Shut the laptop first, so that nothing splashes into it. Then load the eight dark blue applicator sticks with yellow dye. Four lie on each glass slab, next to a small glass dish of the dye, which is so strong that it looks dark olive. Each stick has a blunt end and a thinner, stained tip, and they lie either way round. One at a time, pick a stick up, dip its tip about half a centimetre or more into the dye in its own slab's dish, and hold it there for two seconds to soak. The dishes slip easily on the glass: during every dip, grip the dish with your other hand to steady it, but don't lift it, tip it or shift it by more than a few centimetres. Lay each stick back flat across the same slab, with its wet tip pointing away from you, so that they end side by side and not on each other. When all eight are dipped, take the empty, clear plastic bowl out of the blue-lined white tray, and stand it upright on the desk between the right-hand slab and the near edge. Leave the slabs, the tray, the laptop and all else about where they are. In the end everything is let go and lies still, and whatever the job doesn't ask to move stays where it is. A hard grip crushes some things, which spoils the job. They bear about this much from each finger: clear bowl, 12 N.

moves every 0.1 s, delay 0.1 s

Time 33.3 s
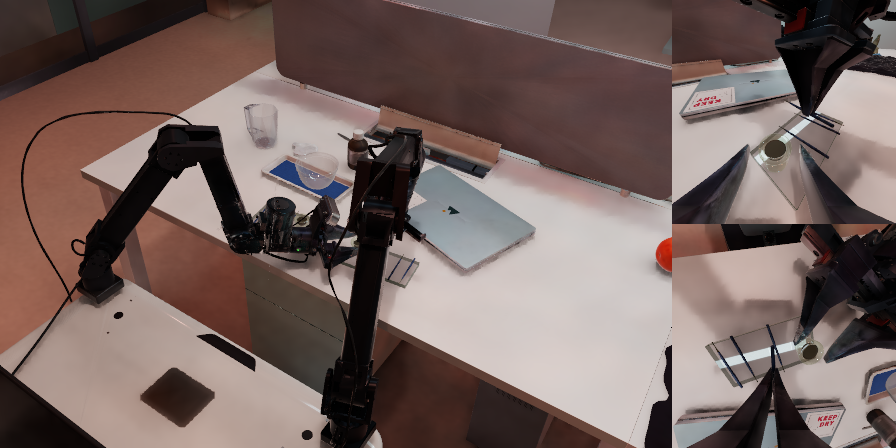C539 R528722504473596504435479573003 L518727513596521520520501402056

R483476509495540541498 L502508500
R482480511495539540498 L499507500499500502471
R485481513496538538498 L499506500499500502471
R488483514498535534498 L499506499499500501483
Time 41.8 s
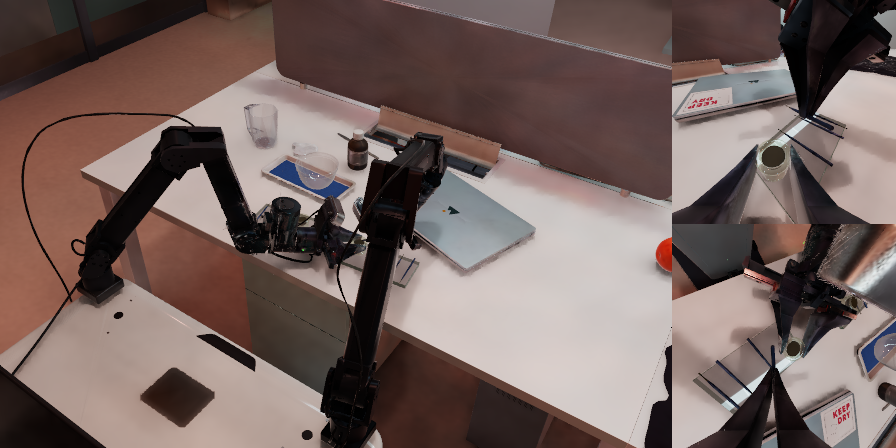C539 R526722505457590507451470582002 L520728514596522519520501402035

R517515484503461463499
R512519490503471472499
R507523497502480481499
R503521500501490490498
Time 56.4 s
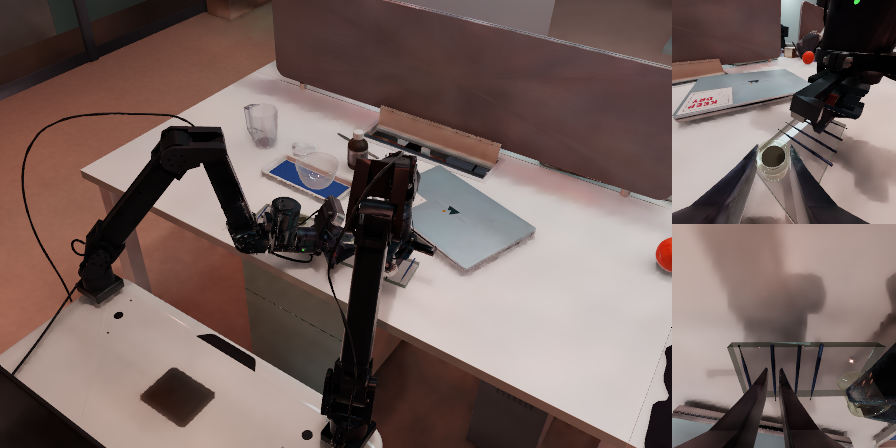C539 R536735498499600501412499547013 L520728514596522519520501402035

R501473497499503500500
R508475496500526500500
R514486495501548501500
R517496494501562501500
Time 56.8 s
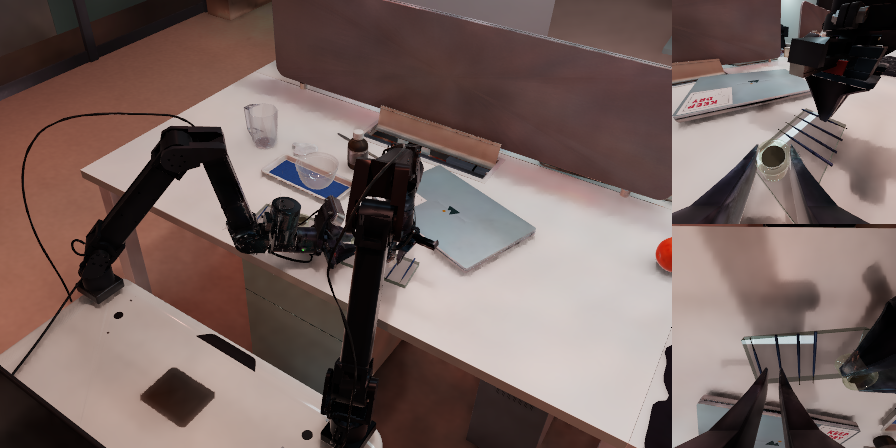C539 R538729496499600500422499562013 L520728514596522519520501402035

R518497495501566501500
R515497497501567501500
R512497499501567501500
R509497501502567501500
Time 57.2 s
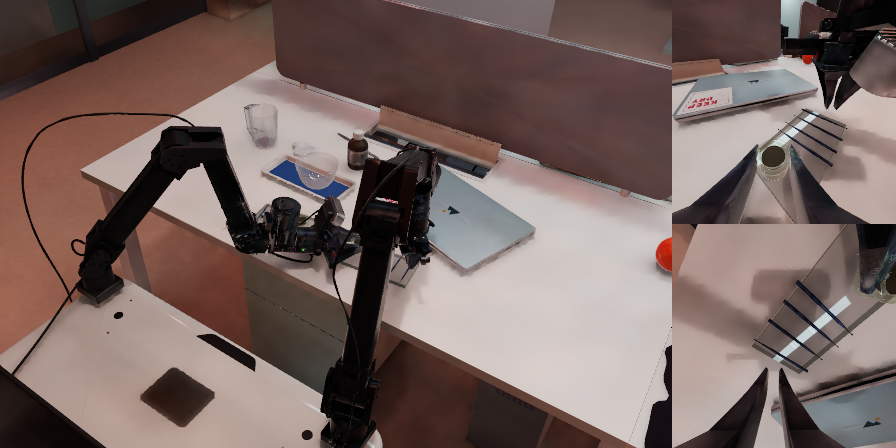C539 R544728494500600500492500600013 L520728514596522519520501402035

R506499501501567501500
R503499503501567501500
R501499505501567501500
R498498507502568501500
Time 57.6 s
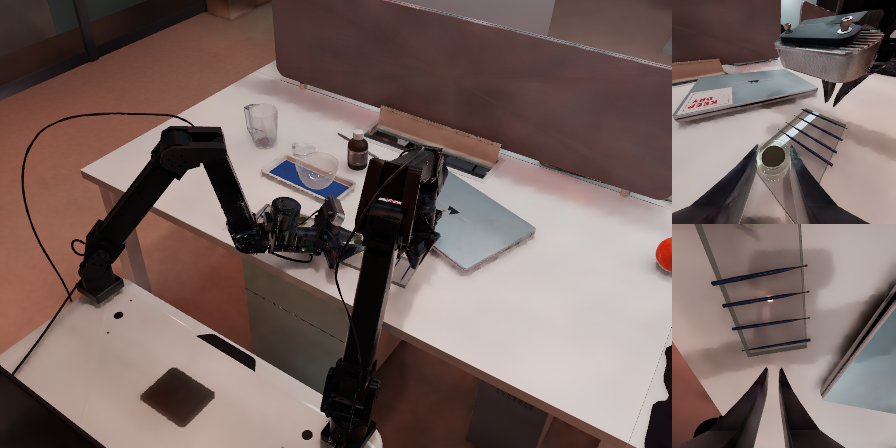C539 R546728494500600499568500573013 L520728514596522519520501402035

R496498509502568501500
R493498510502567501500
R491499511501567501500
R493504509501552501500
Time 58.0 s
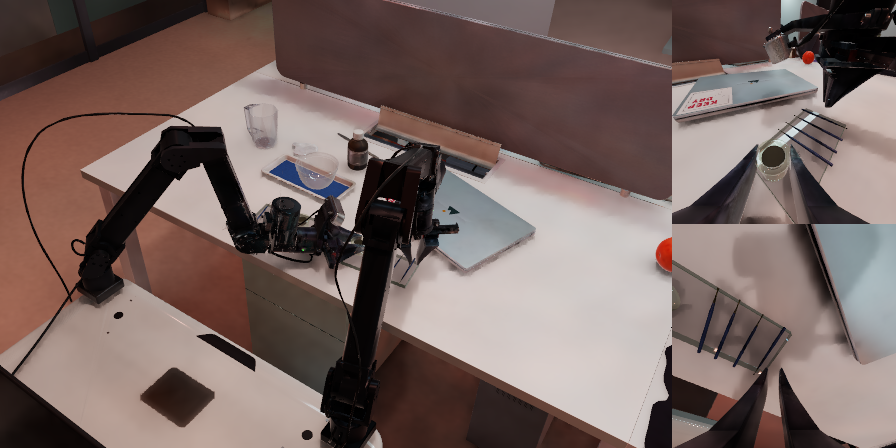C539 R545728497501600499600499499013 L520728514596522519520501402035

R495508507501538501500
R498506505502520500500
R498502505502508500500
R499499505502502500500
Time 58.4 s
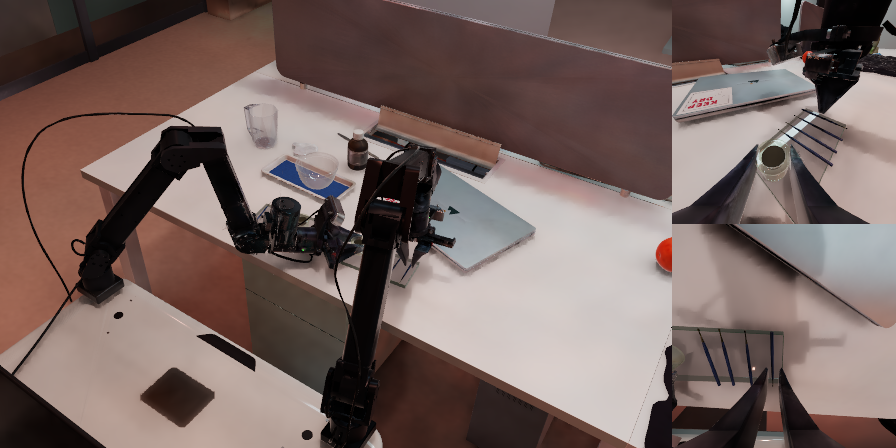C539 R544731498500600498591499458013 L520728514596522519520501402035

R499498505
R499498505
R499498505
R499498504
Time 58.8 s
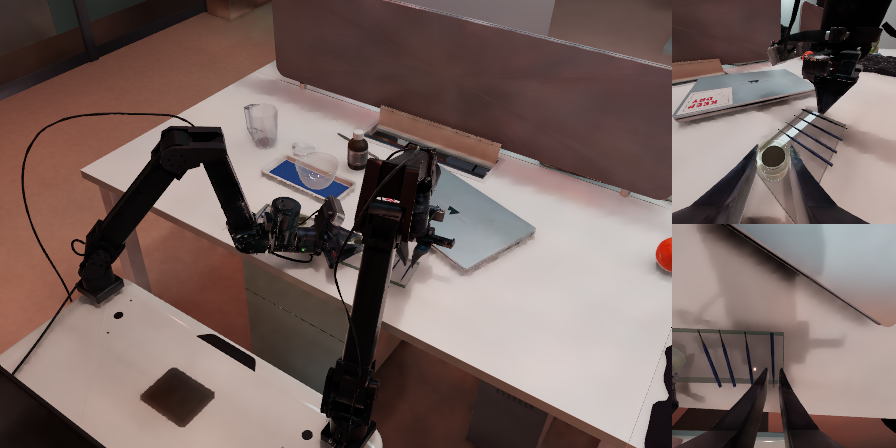C539 R544731498501600498590499457013 L520728514596522519520501402035

R499499503
hold
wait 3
R501506501500501500500
R501512502
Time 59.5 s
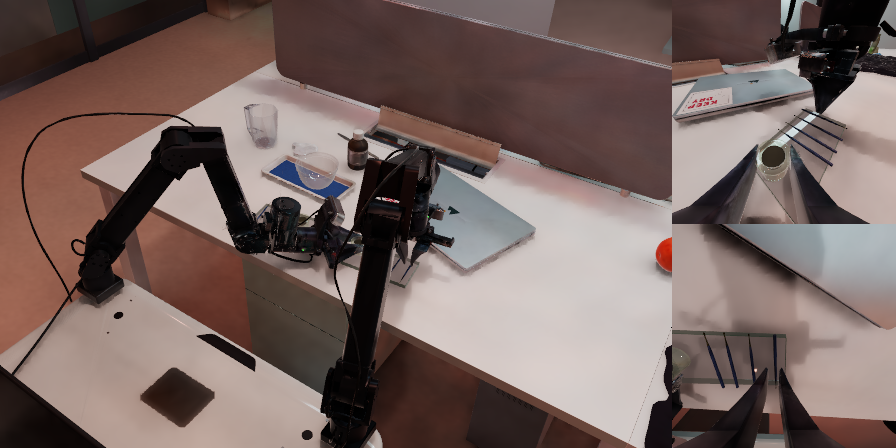C539 R544730499501600500590499457013 L520728514596522519520501402035

R501517501
R500518499
R500511499
R500505499
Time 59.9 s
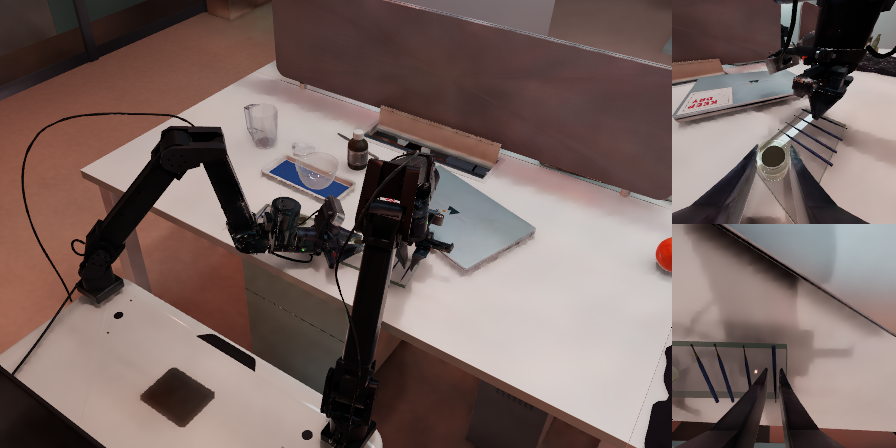C539 R544735500501600500590499457013 L520728514596522519520501402035

R500505499499501500487
R500505499499501500487
R502505498
R502505498
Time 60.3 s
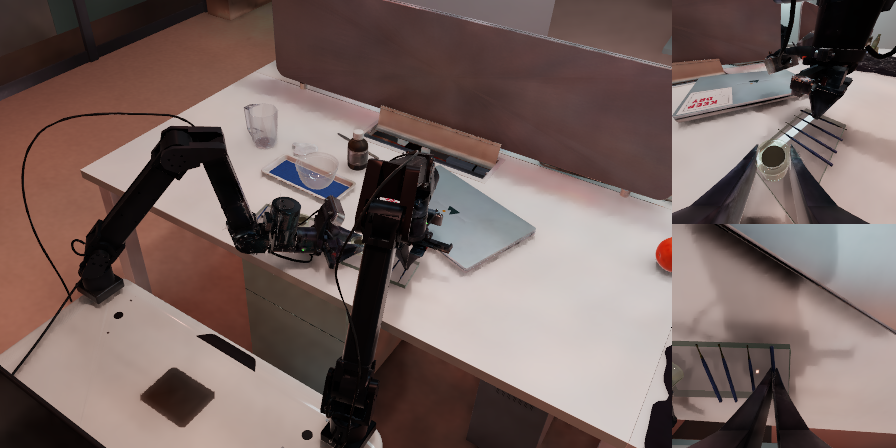C539 R544735500499600501590501456002 L520728514596522519520501402035

R502505498
R502505498
R502504498
R502504498
R502492498
R502479498
R493468504512491501499
R483460510525481503499
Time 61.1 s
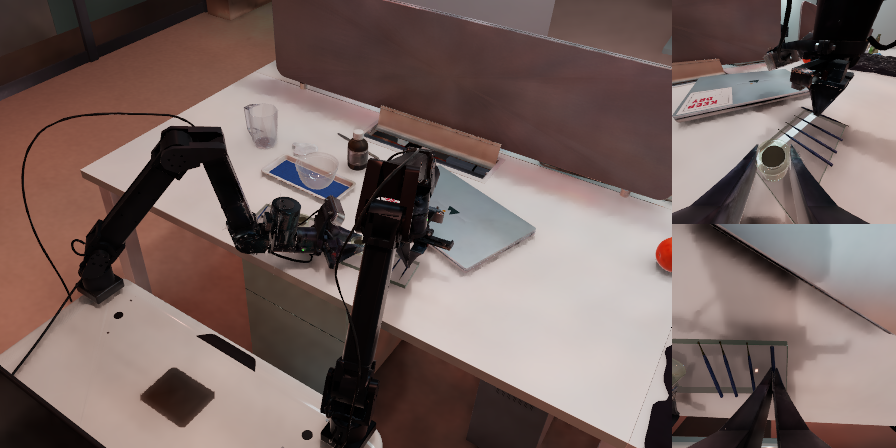C539 R544732500500600501590500457002 L520728514596522519520501402035

R475458520537473505499
R472461525543469505499
R471467526544467505499
R471469527545467504499
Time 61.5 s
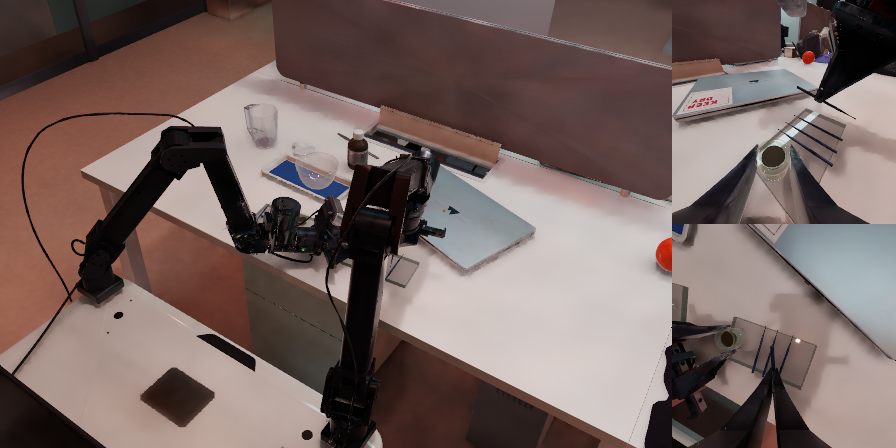C539 R535720504488591540598518490002 L520728514596522519520501402035

R471474525544468504499
R471477524543468503499
R473480521542470503499
R474482519540472503499
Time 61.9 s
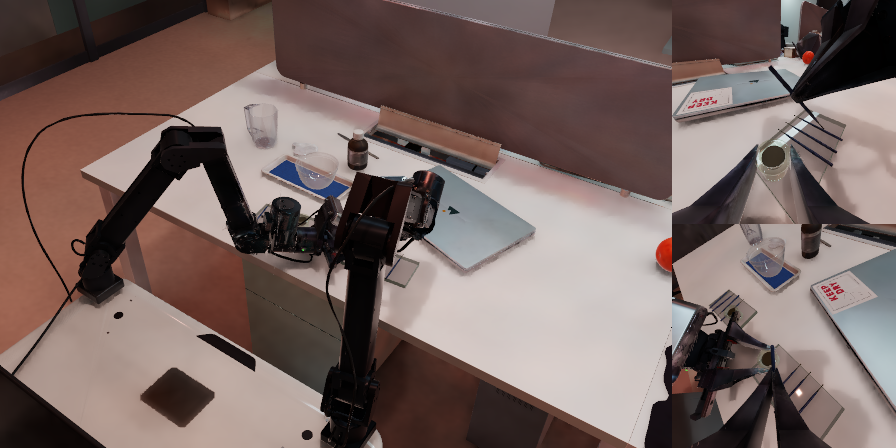C539 R525715511461560570592518536002 L520728514596522519520501402035

R477485515534475503499
R479485512531478502499
R487486506520486501499
R494488501510493500499
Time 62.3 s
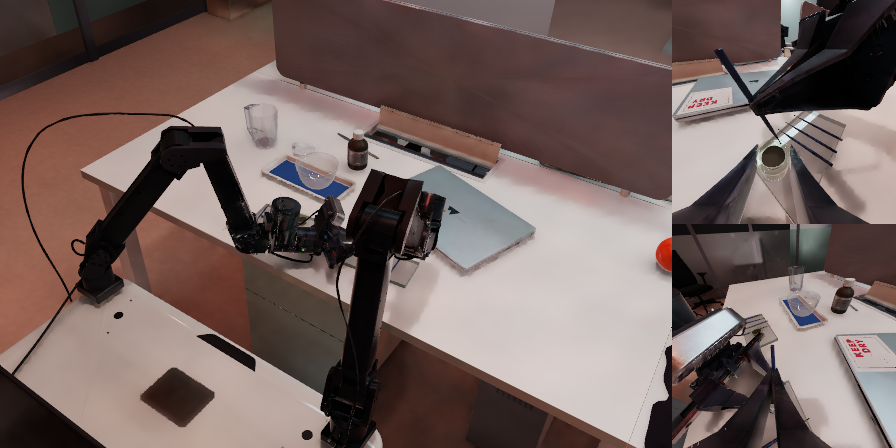C539 R518713516440530574578503562002 L520728514596522519520501402035

R497490500505497500499
R498492500503498500499
R498493500503498500499
R498494499502498500499
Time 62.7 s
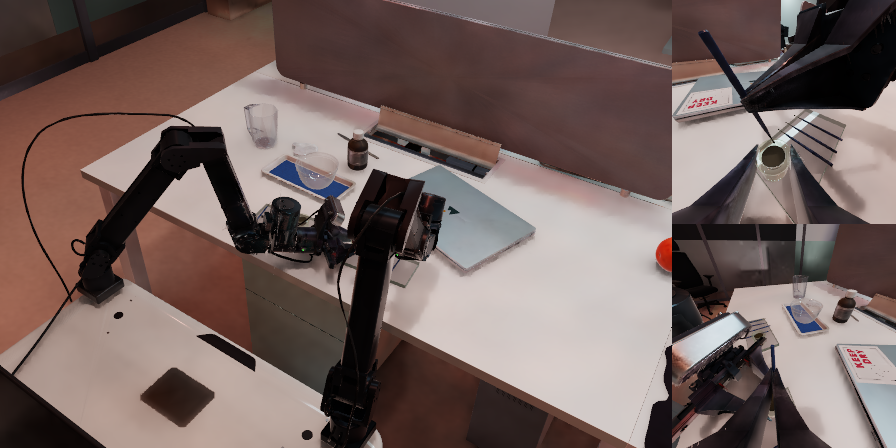C539 R517712516438527574576500565002 L520728514596522519520501402035

R498494500
R499495500
R499496500
R499498500
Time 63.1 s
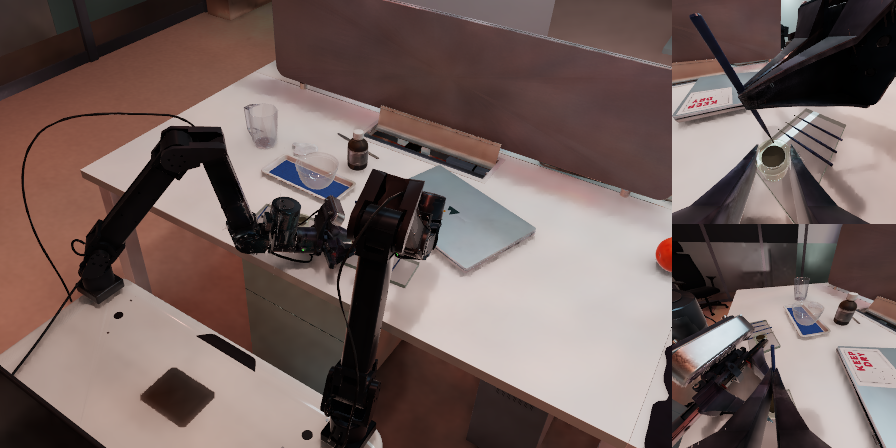C539 R517711516437526573576500565002 L520728514596522519520501402035

hold
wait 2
R497506500
R495512500
R496516500
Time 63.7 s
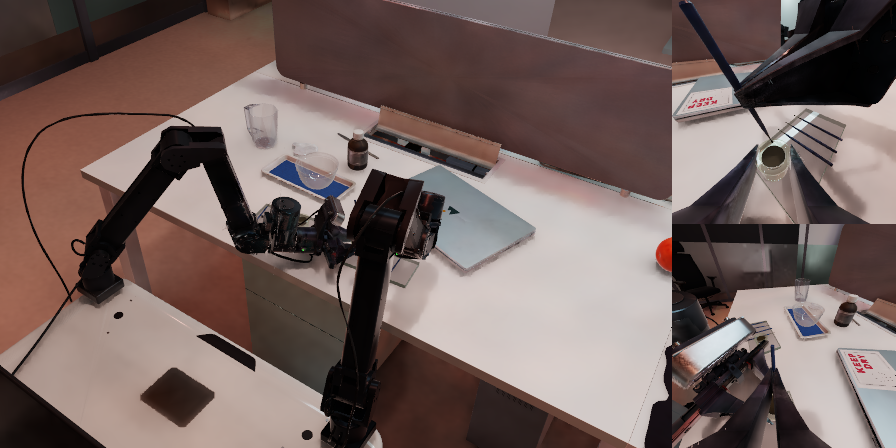C539 R516711516436525573575499566002 L520728514596522519520501402035

R498517499
R501514500
R501514501
R501511500
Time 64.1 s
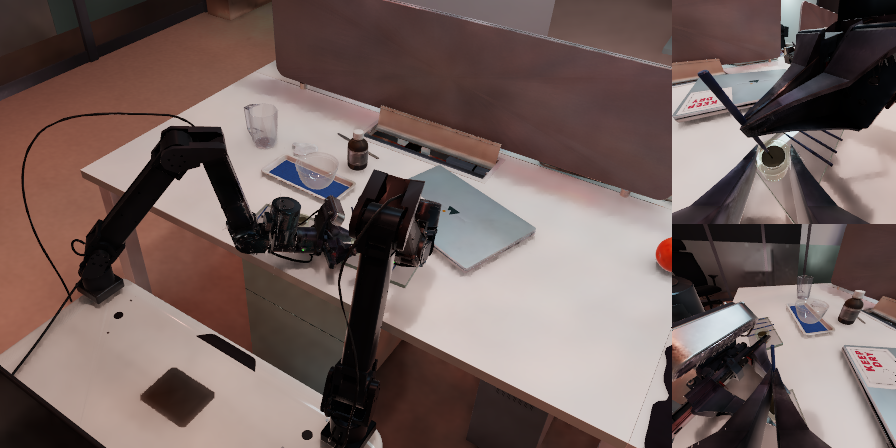C539 R515715516436525573575498567002 L520728514596522519520501402035

R501507500
R501504501
R502504500
R502504500
R502505500
R502504500
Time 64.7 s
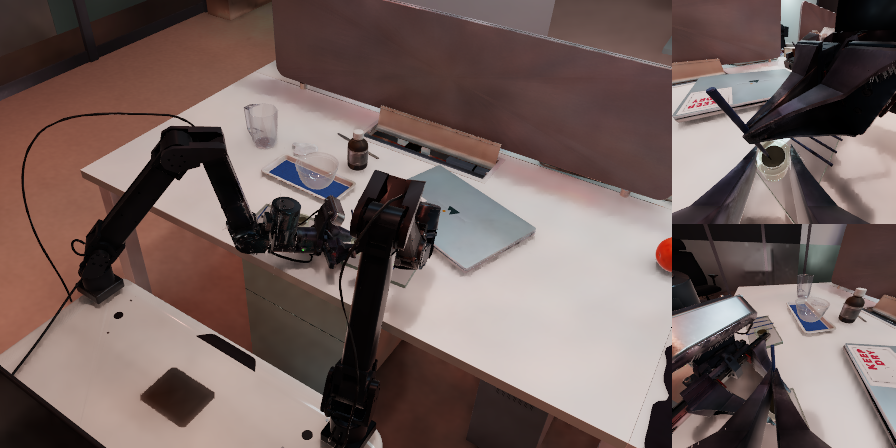C539 R515717516436525573575498567002 L520728514596522519520501402035

R501503500
hold
hold
hold
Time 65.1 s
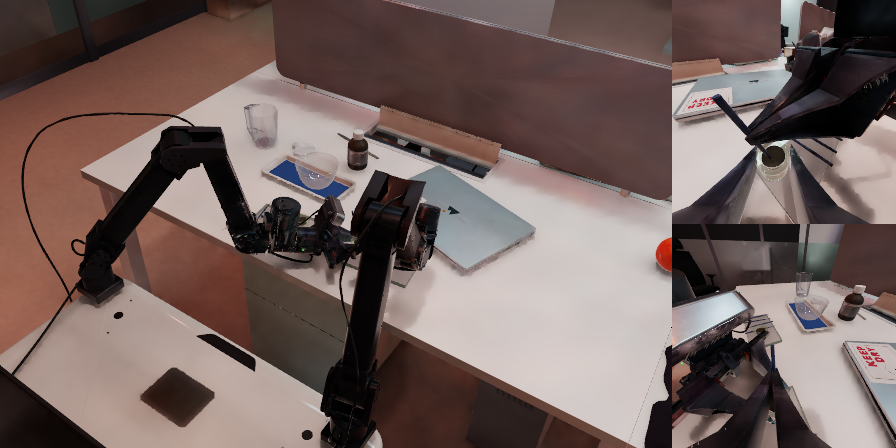C539 R515717516437526573575499566002 L520728514596522519520501402035

hold
hold
hold
hold
hold
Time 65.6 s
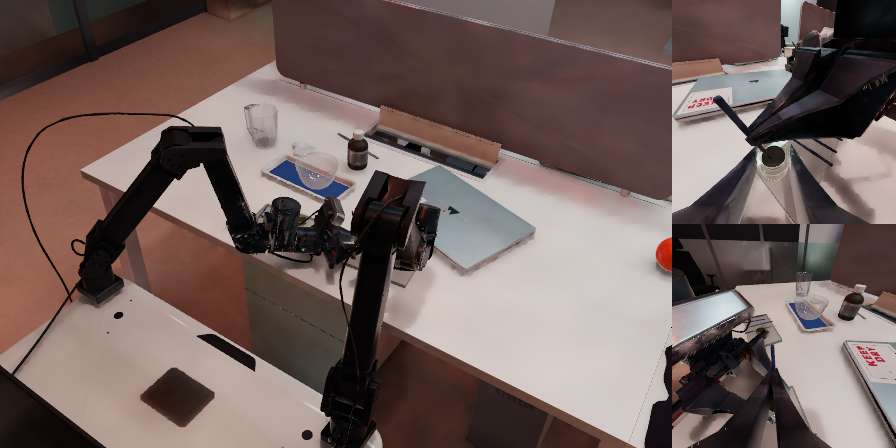C539 R515718516437526573575499566002 L520728514596522519520501402035

hold
hold
hold
hold
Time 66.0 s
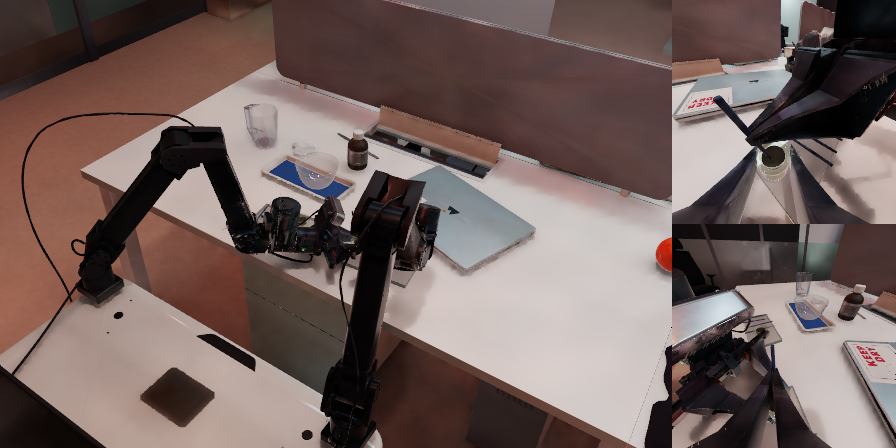C539 R515718516437526573575499566002 L520728514596522519520501402035

hold
hold
hold
hold
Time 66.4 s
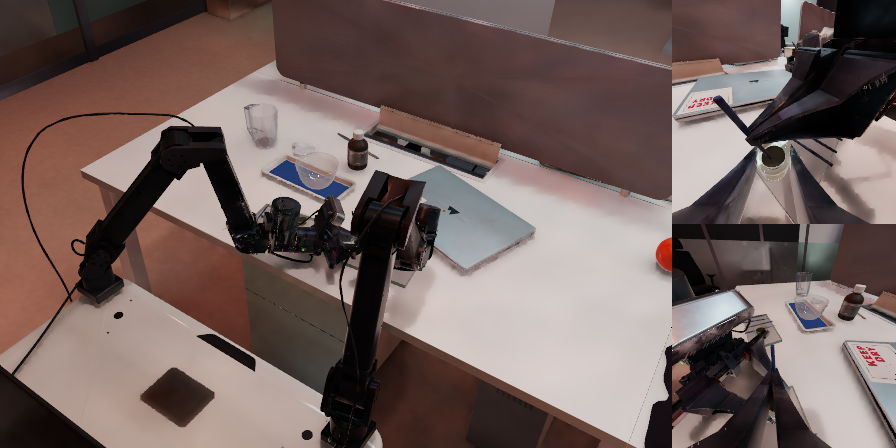C539 R515718516437526573575499566002 L520728514596522519520501402035

hold
hold
hold
hold
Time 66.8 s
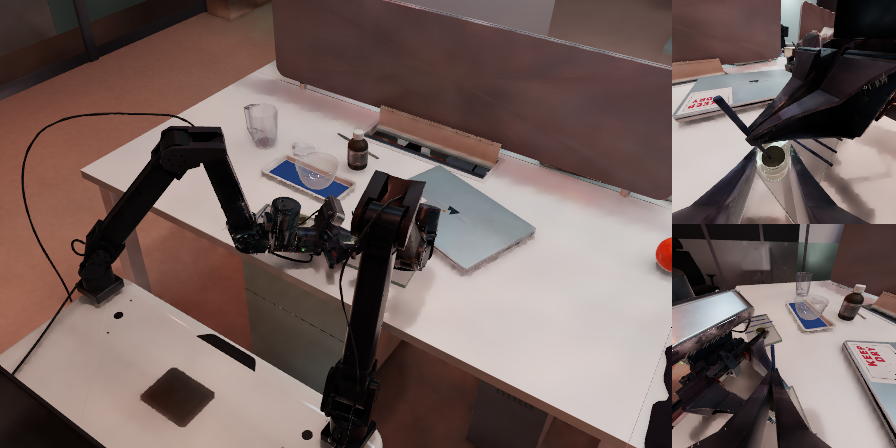C539 R515718516437526573575499566002 L520728514596522519520501402035

hold
hold
R500487500
R500474500500499499499
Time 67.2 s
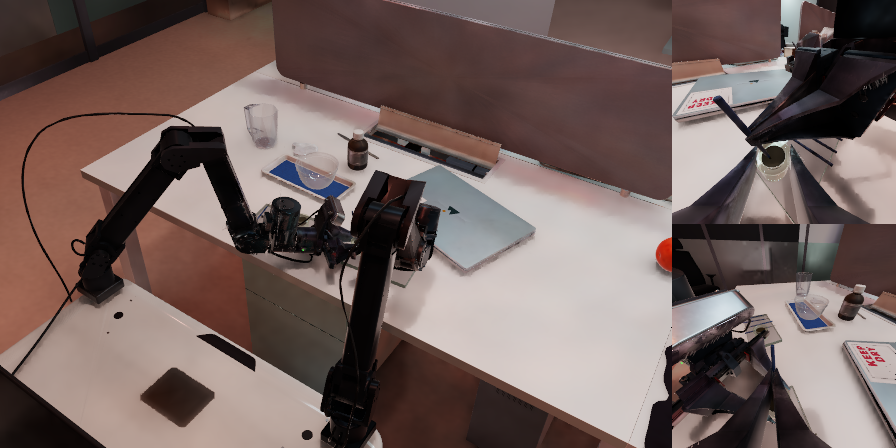C539 R515717516437526573575499566002 L520728514596522519520501402035

R503477498501494494499
R505489495502489489499
R504501490500486488498
R504503489501485488498
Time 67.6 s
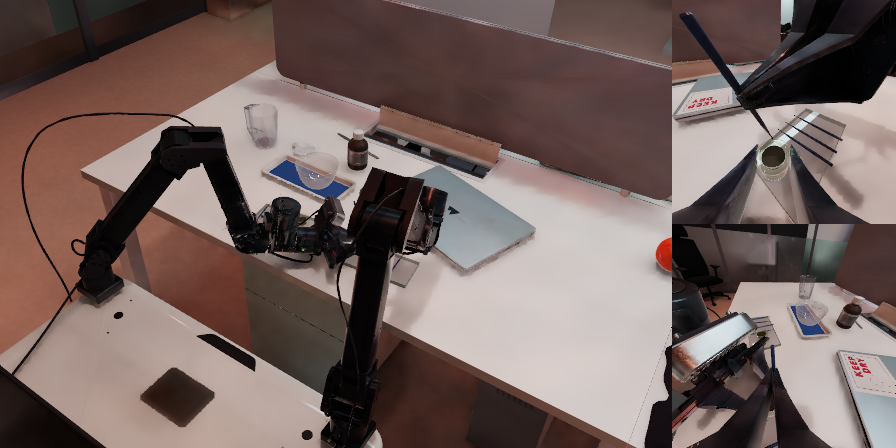C539 R517711516434531569570492571002 L520728514596522519520501402035

R502505489501484488499 L500500500501500500522
R502505488501484488499 L500500500501500500522
R503503488501483487499 L503490501501500496514
R504503487501482486499 L505487498502501495500
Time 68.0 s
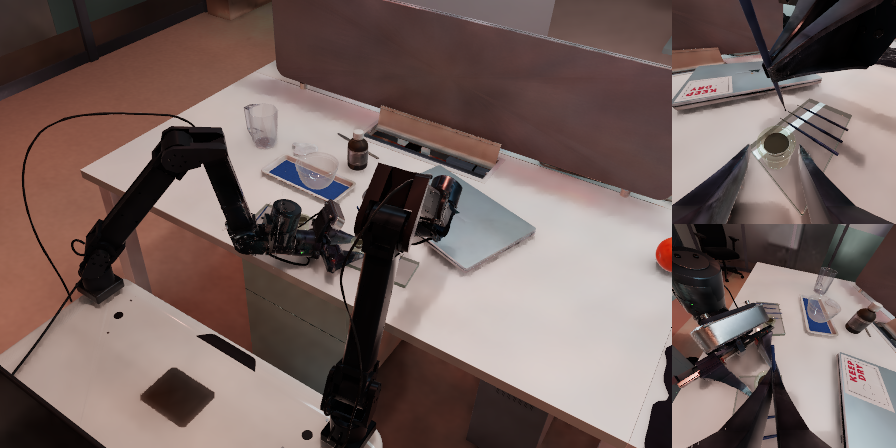C539 R520712514429541557554480582002 L518732514594527520521500402055

R506506485501480483499 L497473496502501495500
R508507484501477481499 L488461495502501495500
R511509481502472475499 L483452500508509499490
R513510478502468472499 L481450506514517503490
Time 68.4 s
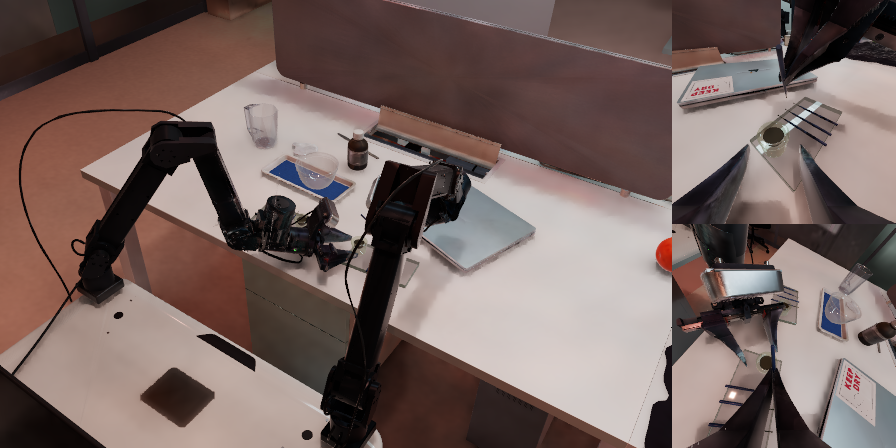C539 R524714511428558539525468591002 L514727512594530518518502402054

R515512477502464469499 L483461510518525508482
R515513476501463467499 L485473509521529511487
R517515476501461465499 L487480507521529511484
R519515477502461465499 L488481506521528510490
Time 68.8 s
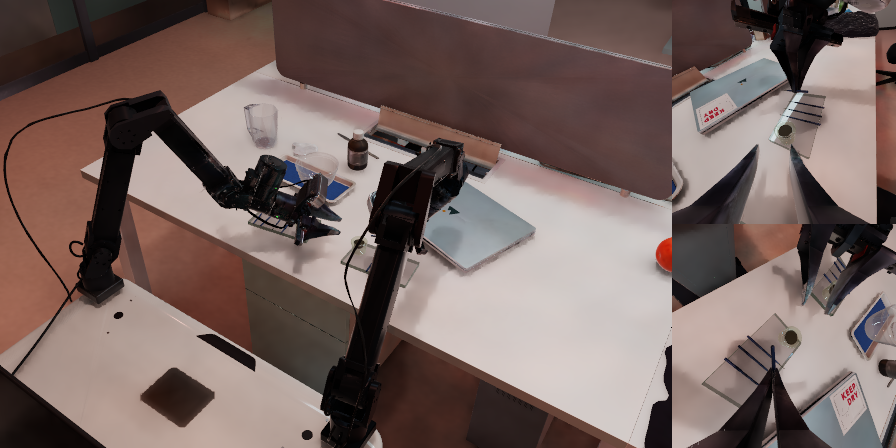C539 R531720504447584514469465589002 L507718516590543496487520403032

R522515479502461465499 L489483507520526509489
R523513481503461464499 L489483508519526509493
R519517486502468471499 L489485508519525508493
R515522490502475478499 L488487509519526508500
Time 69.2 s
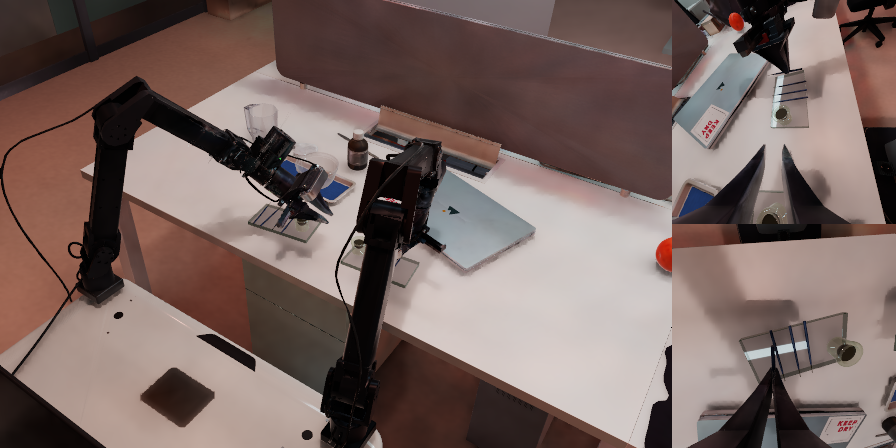C539 R539727497485599500422488561002 L502714519577560480452534419019

R510521495501487488499 L486492510519527510500
R505515498501494494499 L485492511519528511500
R501506500 L482493513521530512500
R499501498 L480495516524532514500
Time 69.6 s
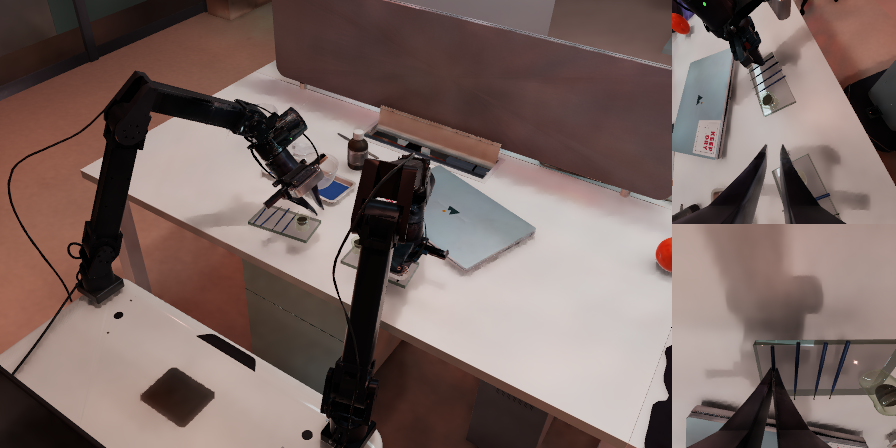C539 R542735495499600501412499548003 L496713523557577471423537449016

R499500498499499500514 L477497519527536517500
R499500497499499500512 L474497521529539518500
R499500497498499500508 L471509523528540519500
R499500496 L469521526527539518500
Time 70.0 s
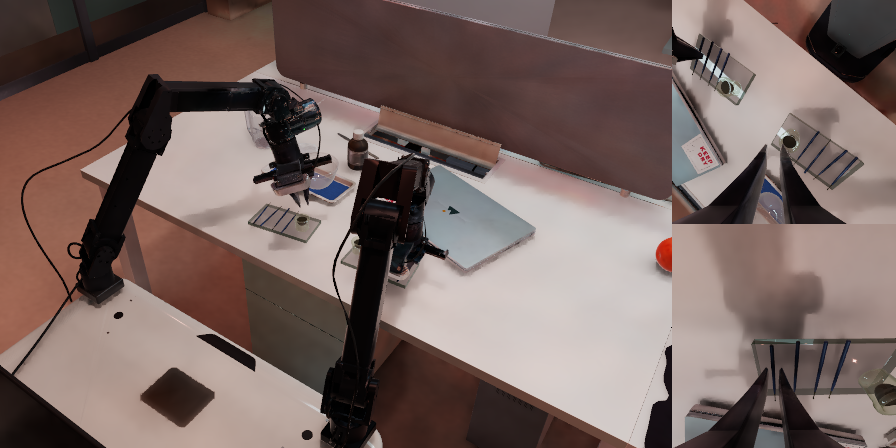C539 R542735496499600502412499548013 L487713529523595479403524500016

R498486497498500501500 L475528525522530514500
R498472497 L483527523518523509500
R486467504501516514518 L496513516511512502500
R474468510503531526518 L504501510506505498500
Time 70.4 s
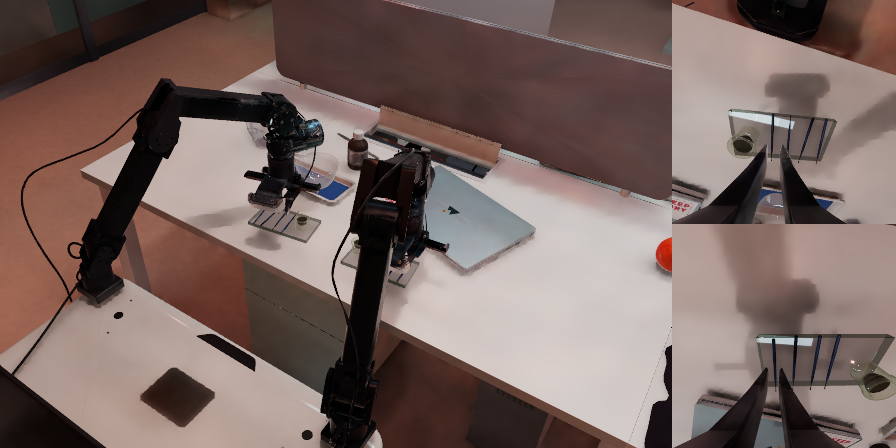C539 R541729496497600501413497549017 L476725535498600497407499537016

R465472513503540535525 L508494507504501496500
R463476513502542537517 L507494506503500496500
R462479516503543537518 L507494505503500496500
R461479519504543537510 L507494505503500496500
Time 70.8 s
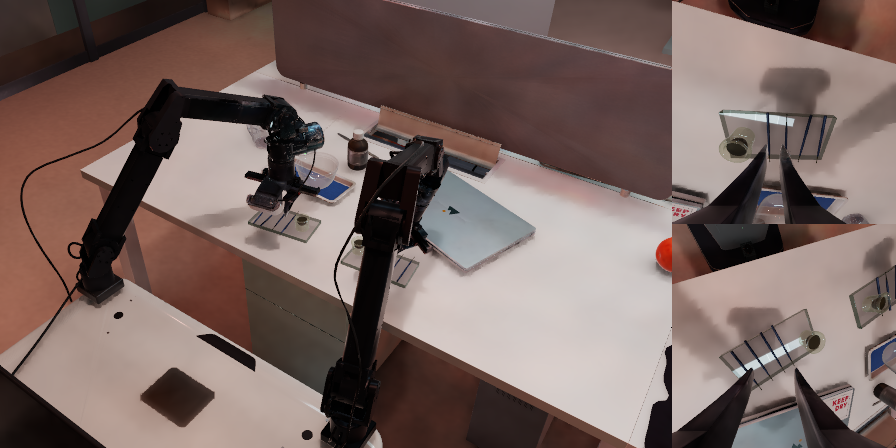C539 R530720500463592514452468582048 L476726536498600499408498540016

R465481522505541535508 L505495504502500497500
R468484523505538533500 L503496503
R472487522505533529500 L502497502
R475488521505529526500 L502498502
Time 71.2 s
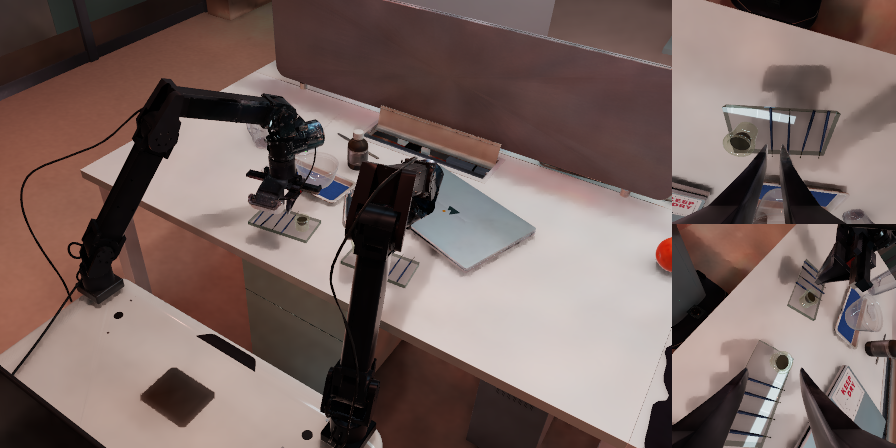C539 R517717506444572542512458590057 L477725537500600501408500540016

R479488520505526523500
R480488519505524522500
R480487518506524522500
R481487518506524521500
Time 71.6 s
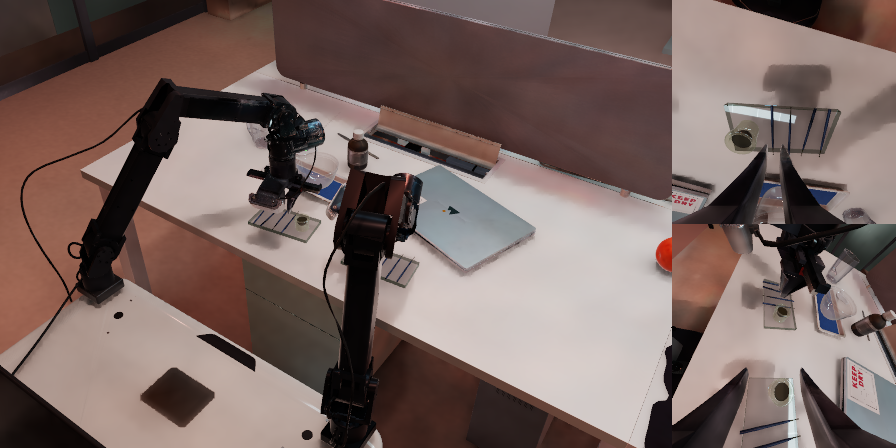C539 R508717511445556562552464578057 L478724537500600501408500540016

R482489519506525522500
R481490520506527523500
R477500521506527523500
R474510522506527523500
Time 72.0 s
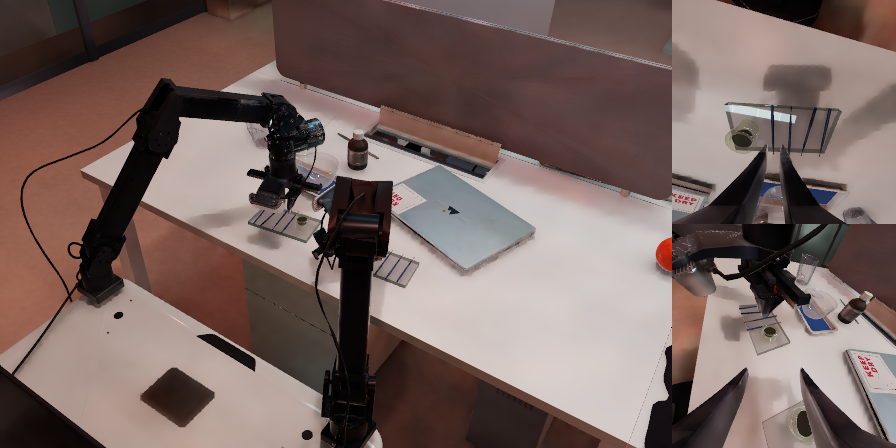C539 R500718516457541580581478555057 L478724537501600501408500540016

R477516520505524521500
R480514519506521518500
R491503513506513511500
R498493507505506506500
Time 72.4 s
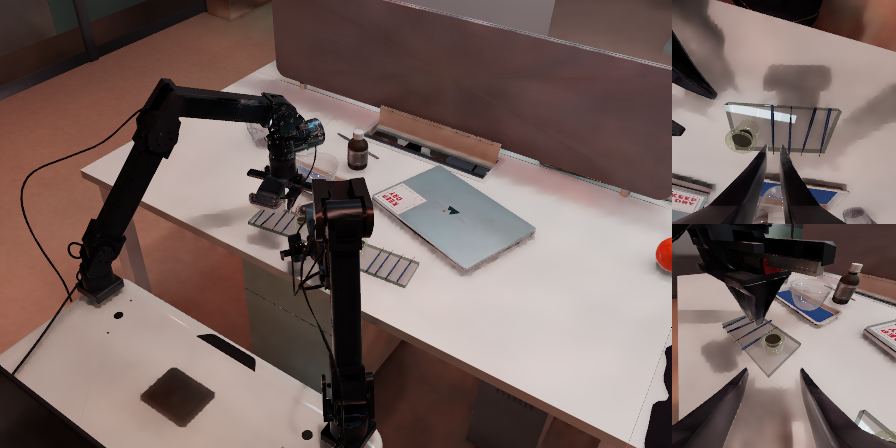C539 R490728521473533590595495530057 L478724537501600501408500540016

R502487505505503503500
R502491504503502502500
R500492503503500501500
R499492503503500501500
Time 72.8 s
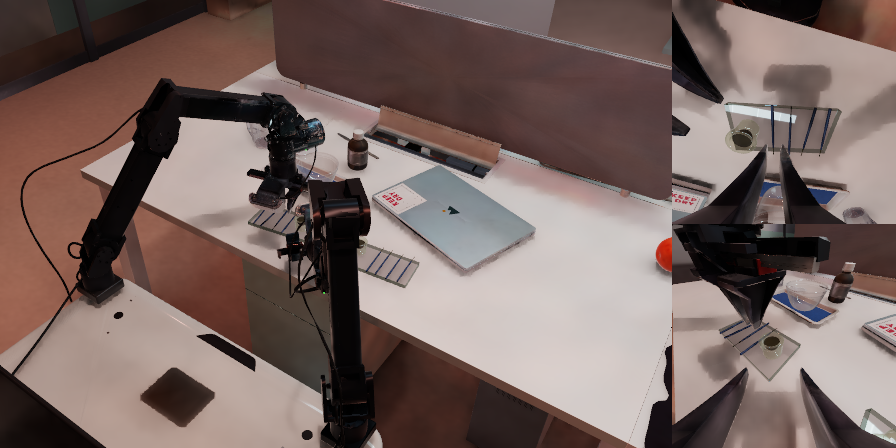C539 R490727522475530592596498527057 L478724537501600501408500540016

R500493503
R500495502
R500497501
hold
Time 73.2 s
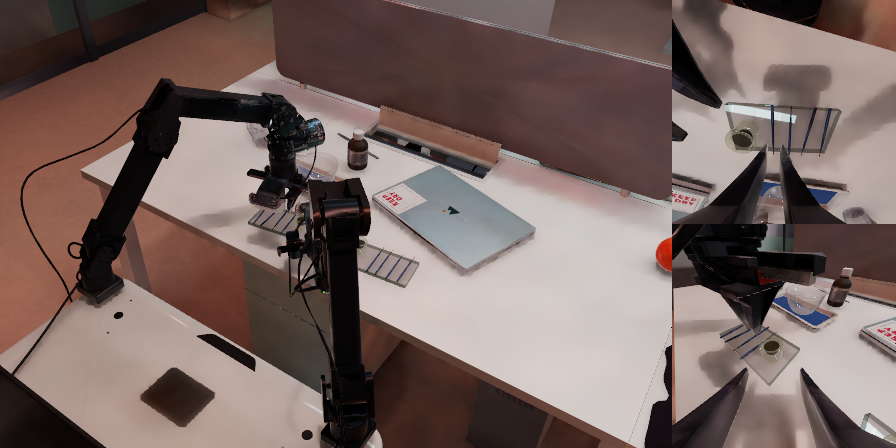C539 R490725523475528593596498526057 L478724537501600501408500540016

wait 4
L502506502492501503500
L506513504485502507500
L503518502481502509500
L500516498481502509500
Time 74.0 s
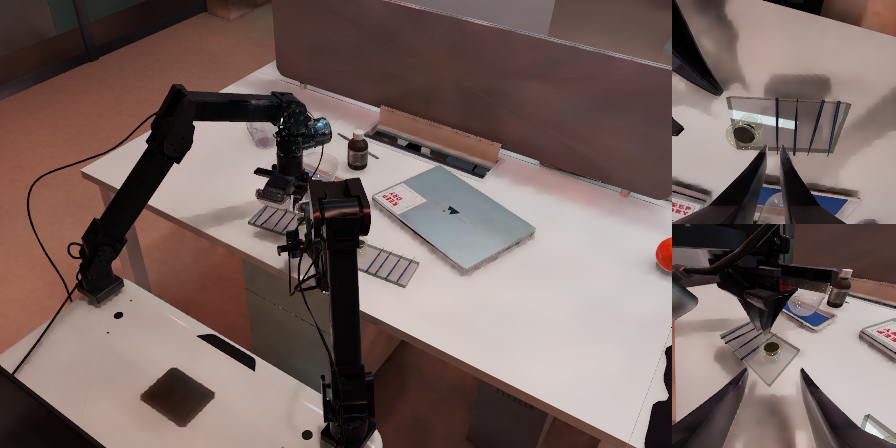C539 R490725523475528593596498526057 L480727540497600491409501541016

L499507496487502506500
L497502493493501503500
L497503493497501501500
L499508495
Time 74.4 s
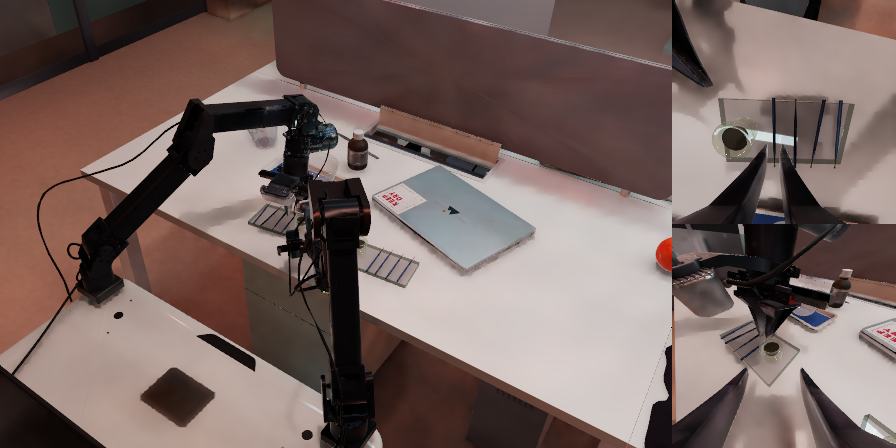C539 R490725523475528593596498526057 L480731540490597479409500542016

L501510497
L502509497
L502507497
L502507498
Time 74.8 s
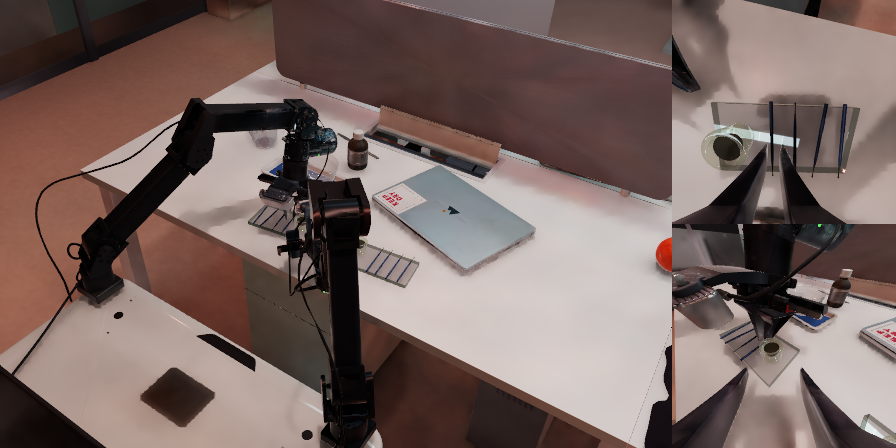C539 R490725523475528593596498526057 L480733540490597479409500542016

L501506497
L501506497
L501506497
L501506497
